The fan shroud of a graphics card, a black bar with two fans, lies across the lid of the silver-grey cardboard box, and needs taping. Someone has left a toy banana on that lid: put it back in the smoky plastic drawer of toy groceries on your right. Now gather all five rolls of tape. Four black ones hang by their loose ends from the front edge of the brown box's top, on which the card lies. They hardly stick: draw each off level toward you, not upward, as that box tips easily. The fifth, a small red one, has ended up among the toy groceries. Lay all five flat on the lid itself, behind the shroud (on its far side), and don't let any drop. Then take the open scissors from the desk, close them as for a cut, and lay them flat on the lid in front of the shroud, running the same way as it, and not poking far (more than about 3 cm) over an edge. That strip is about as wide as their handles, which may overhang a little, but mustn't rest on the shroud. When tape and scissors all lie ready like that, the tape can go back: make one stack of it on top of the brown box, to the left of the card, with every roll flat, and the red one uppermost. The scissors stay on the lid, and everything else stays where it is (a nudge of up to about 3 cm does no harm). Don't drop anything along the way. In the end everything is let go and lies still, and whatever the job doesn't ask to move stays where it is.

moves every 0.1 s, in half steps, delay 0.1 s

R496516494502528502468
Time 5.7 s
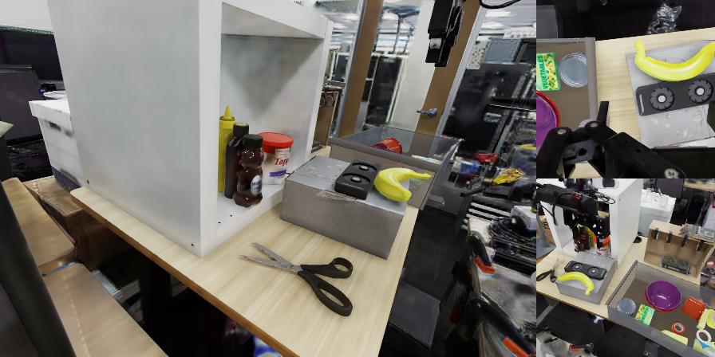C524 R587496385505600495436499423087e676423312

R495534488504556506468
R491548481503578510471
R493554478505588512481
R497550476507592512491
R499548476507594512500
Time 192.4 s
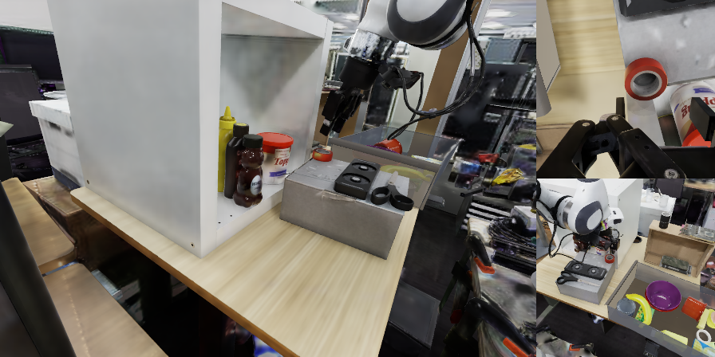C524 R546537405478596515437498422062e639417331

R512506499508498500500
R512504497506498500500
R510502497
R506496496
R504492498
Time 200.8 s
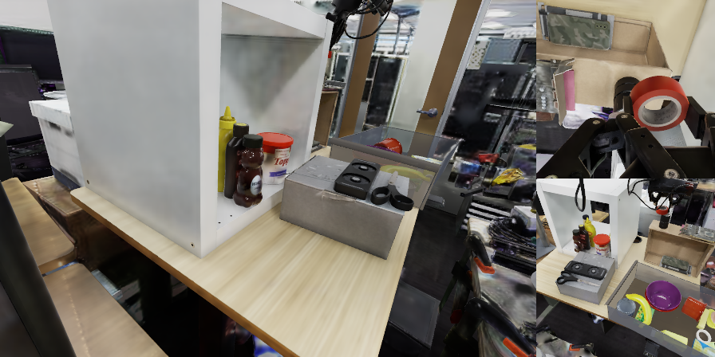C524 R543490467471595516453500412049e629425358

R430496574496502494490
R442502563496502494490
R451524555496502494490
R461544546496502494490
R468552538496502494490
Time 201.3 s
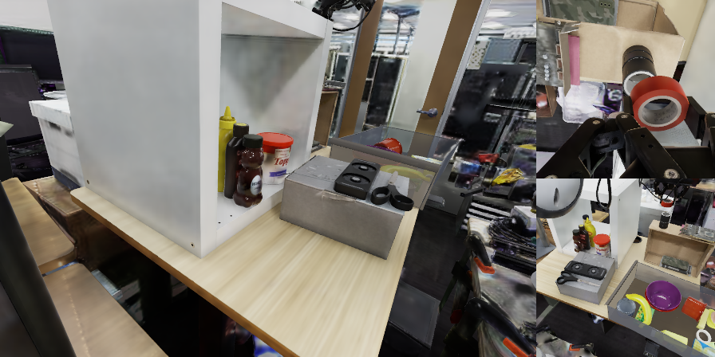C524 R535488475472595515454500411049e622432368

R474548529498504494490
R481544521498504494490
R485540515
R489538515
R489538515
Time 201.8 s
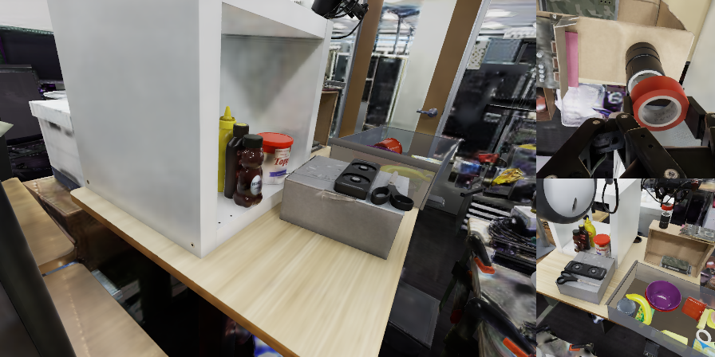C524 R532493478473595514453499412049e620435371

R491538516
R491540516
R491542516
R491540516
R491536514
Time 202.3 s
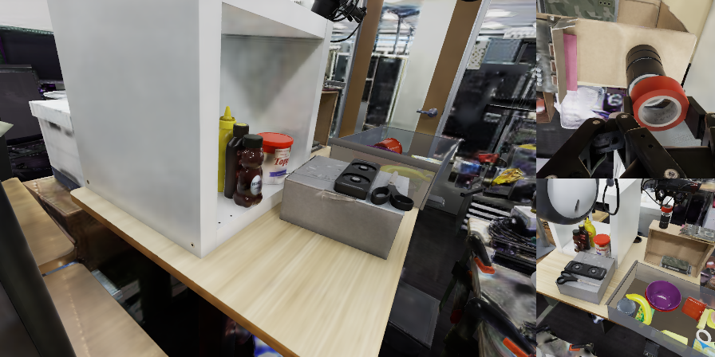C524 R532495478473595513453499412049e619436372

R491530512
R493528512
R493526512
R493524510
R494518508
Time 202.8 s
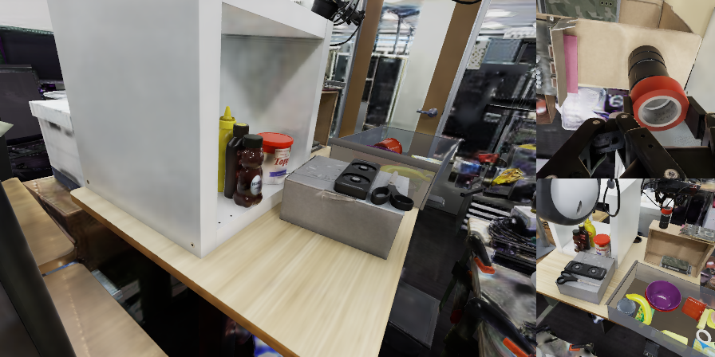C524 R531498479474595514453500412049e619436372

R498508504
hold
R504496502
R504496502
R502496502
R502496500
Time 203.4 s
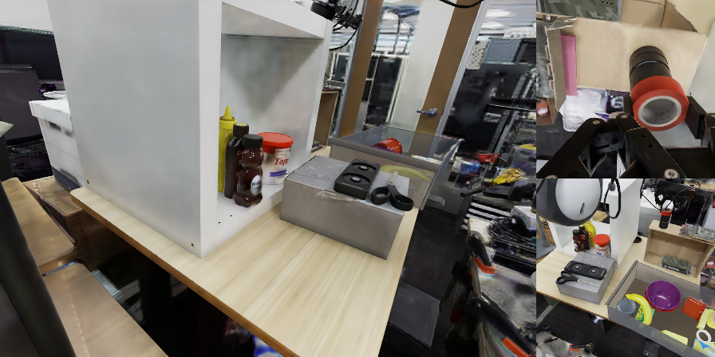C524 R531500479474596514452500412049e618437373

hold
hold
hold
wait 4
R502500498498498500518
R502500498498498500518
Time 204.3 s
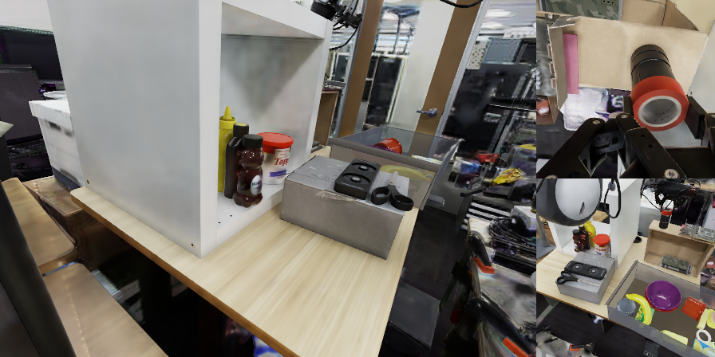C524 R531499480474595515452501412049e618437373

R502500498498498500518
R500500498500498500512
hold
hold
hold
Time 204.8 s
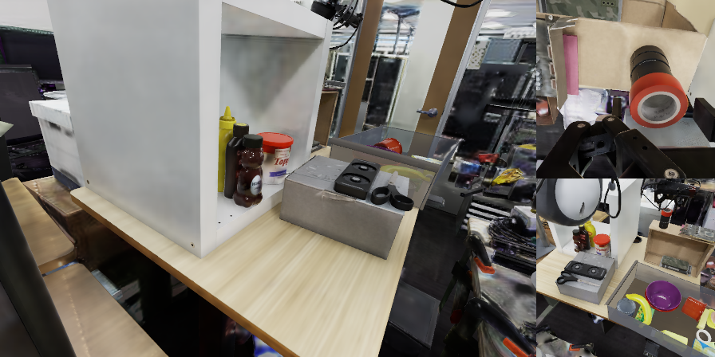C524 R531499479474596514452501412067e618437373

hold
hold
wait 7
R508476496
R515450491
R546434473
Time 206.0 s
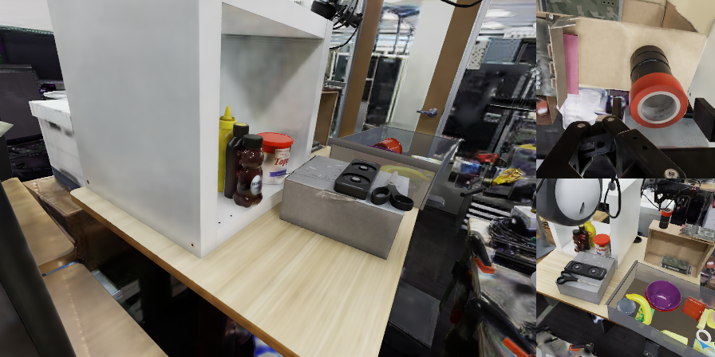C524 R531499479474596515453501412067e618436372

R577424452
R600434438
R612450424
R600468426
R584482431
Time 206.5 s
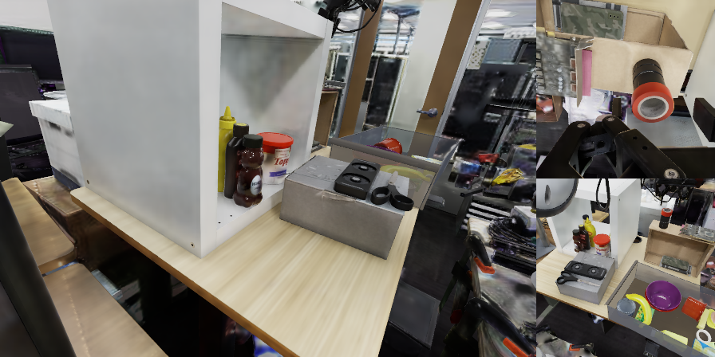C524 R542487474475595516453502412067e625429365

R555492449
R530500466
R513502479
R507504488
R502502494
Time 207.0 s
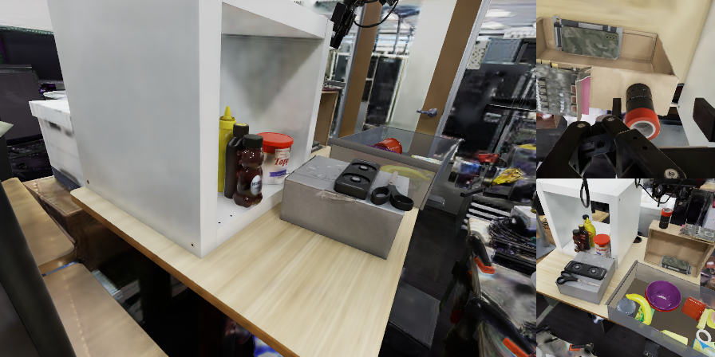C524 R551486468476596514453501412067e631424357

R502498496
R502496498
R502494500
R502496500
hold
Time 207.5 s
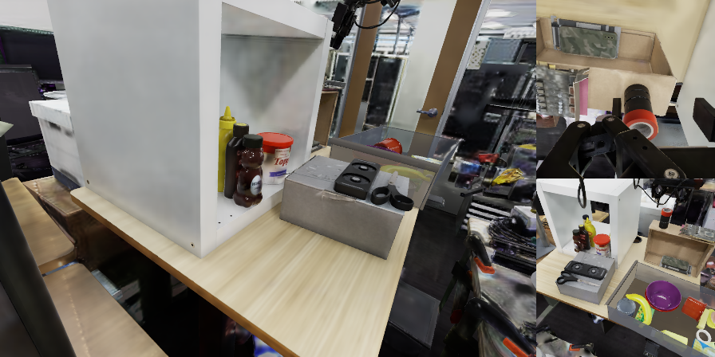C524 R551486467474596514453500412067e631423356

hold
hold
hold
hold
hold
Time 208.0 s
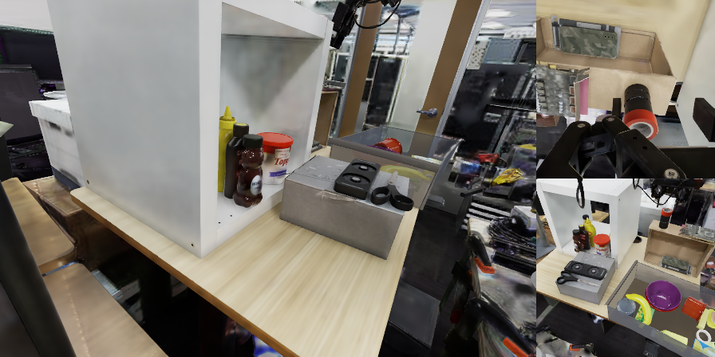C524 R551485467474595515453501412067e632423356

hold
hold
hold
hold
hold
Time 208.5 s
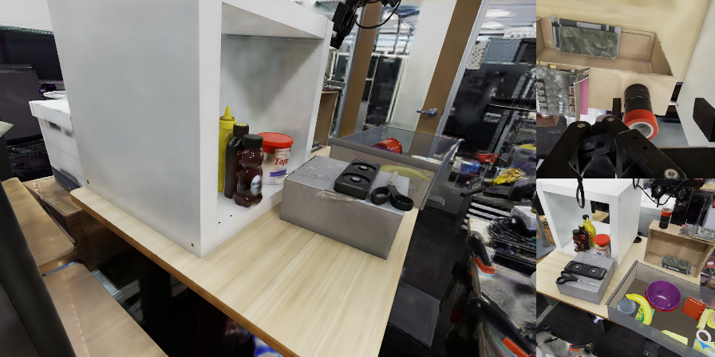C524 R551485467474595515453501412067e632423356

hold
hold
hold
hold
hold
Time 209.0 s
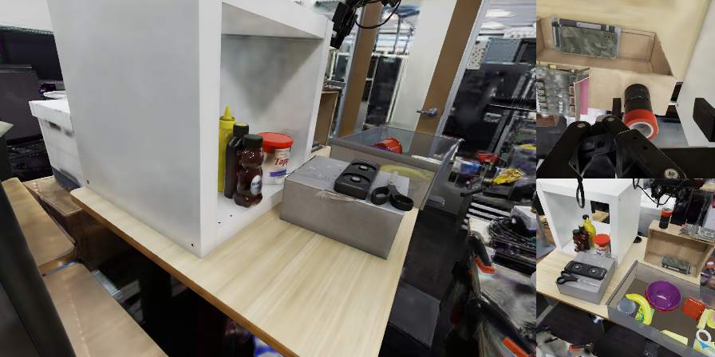C524 R551485467474595515453501412067e632423356

done
